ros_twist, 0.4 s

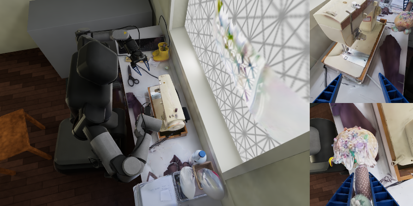R 236 -118 184, -11 32 -94, 98 -10 -15, 26. L 254 272 239, 44 -70 -57, -84 -54 1, 65. Camera 274 -573 1381, 3 46 -89, 100 -7 0

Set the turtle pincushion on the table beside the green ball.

right_twist: {linear: {x: -0.020, y: 0.197, z: 0.075}, angular: {x: 0.17, y: -0.31, z: -0.21}}
right_gripper: {position: 0.000}
left_twist: {linear: {x: -0.063, y: -0.248, z: 0.013}, angular: {x: -0.21, y: -0.10, z: -0.77}}
left_gripper: {position: 0.097}
